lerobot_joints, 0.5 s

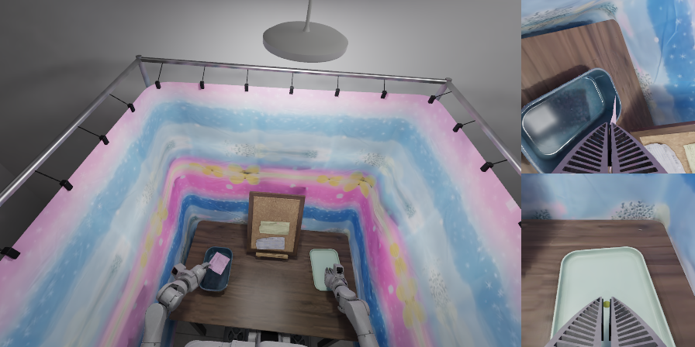R joints -89 -32 -1 -114 44 -48 -20, 503 -316 67, 67 -1 -74, -1 -100 0, 8. L joints 110 27 -33 -128 -127 31 52, 412 343 199, 66 -20 -72, 63 -39 68, 1. Camera -47 70 1460, 66 4 -75, 9 -100 3
{"right_j1.pos": -88.6, "right_j2.pos": -31.5, "right_j3.pos": -0.5, "right_j4.pos": -114.1, "right_j5.pos": 43.9, "right_j6.pos": -48.2, "right_j7.pos": -19.8, "right_grip.pos": 7, "left_j1.pos": 110.3, "left_j2.pos": 27.2, "left_j3.pos": -33.4, "left_j4.pos": -128.1, "left_j5.pos": -127.3, "left_j6.pos": 31.3, "left_j7.pos": 52.1, "left_grip.pos": 1}

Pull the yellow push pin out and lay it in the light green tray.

{"right_j1.pos": -88.6, "right_j2.pos": -31.6, "right_j3.pos": -0.6, "right_j4.pos": -113.9, "right_j5.pos": 43.8, "right_j6.pos": -47.7, "right_j7.pos": -19.5, "right_grip.pos": 5, "left_j1.pos": 112.6, "left_j2.pos": 30.8, "left_j3.pos": -31.8, "left_j4.pos": -127.2, "left_j5.pos": -128.7, "left_j6.pos": 24.5, "left_j7.pos": 52.0, "left_grip.pos": 0}
